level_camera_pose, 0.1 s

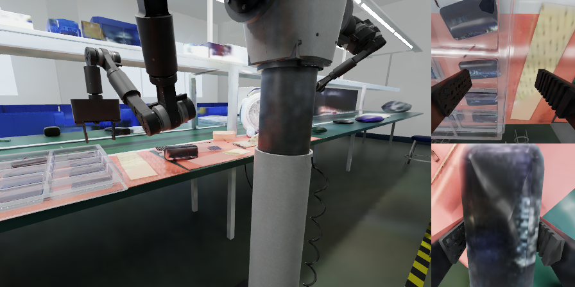R 538 182 1321, -26 97 2, 5 -1 100, 60. L -421 139 733, 1 100 0, 78 0 63, 80. Camera 237, 0 21 98, 100 0 0
R634546580474597502505499600060 L395535433501600500578500563080

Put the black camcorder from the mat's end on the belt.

R634542580474596502505499600052
